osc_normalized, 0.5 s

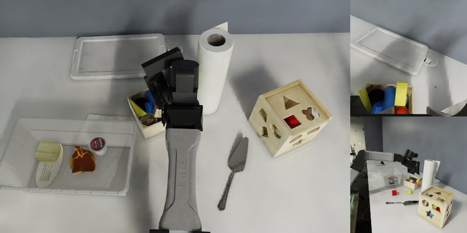R 610 4 141, 84 29 -46, 40 -90 17, 54. Camera 142 -8 780, 51 0 -86, -2 -100 -1

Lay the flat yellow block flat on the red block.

[0.192, 0.107, -0.149, 0.086, -0.040, 0.035, -0.51]
